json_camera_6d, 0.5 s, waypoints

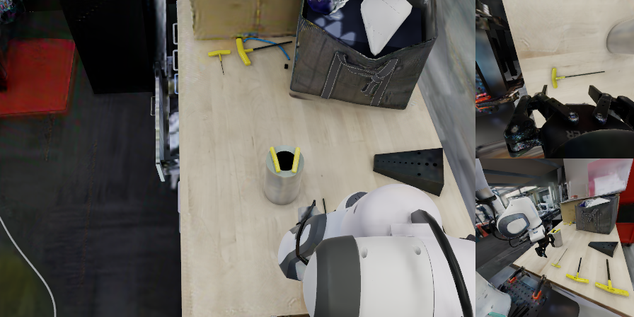R 234 220 1141, 3 39 92, 3 -92 39, 88. Camera 1197, -1 -56 -83
{"arm": {"position": [0.234, 0.220, 1.141], "rotation": [-0.999, -0.019, 0.042, 0.034, -0.922, 0.386], "gripper": 0.088}}

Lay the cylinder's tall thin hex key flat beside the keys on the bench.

{"arm": {"position": [0.229, 0.215, 1.124], "rotation": [-0.999, -0.022, 0.037, 0.035, -0.925, 0.378], "gripper": 0.088}}
